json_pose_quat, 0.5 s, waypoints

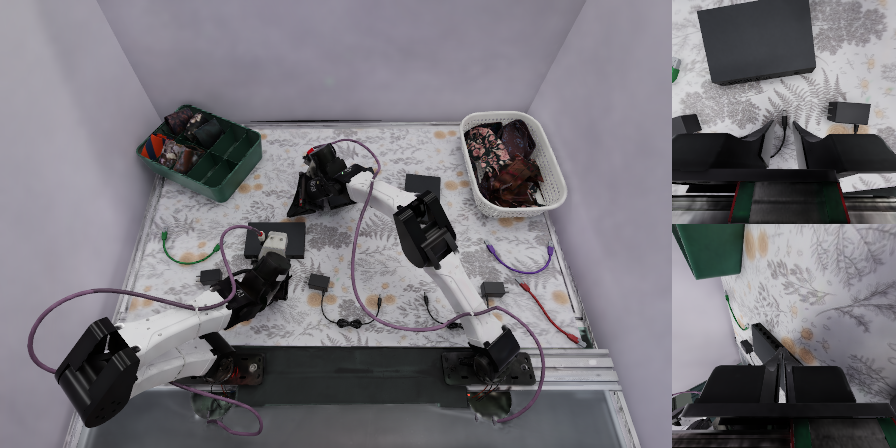R 411 164 33, 12 76 -64, 16 -65 -74, 0. L 204 186 31, 69 -10 -71, -14 -99 -1, 30. Camera -188 19 950, 52 2 -85, 0 -100 -2
{"right": {"position": [0.411, 0.164, 0.033], "rotation": [0.417, -0.903, -0.049, -0.090], "gripper": 0.000}, "left": {"position": [0.204, 0.186, 0.031], "rotation": [0.024, 0.923, -0.068, 0.378], "gripper": 0.030}}

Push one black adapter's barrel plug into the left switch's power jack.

{"right": {"position": [0.405, 0.162, 0.021], "rotation": [0.414, -0.904, -0.047, -0.096]}, "left": {"position": [0.206, 0.184, 0.019], "rotation": [0.025, 0.922, -0.068, 0.380]}}
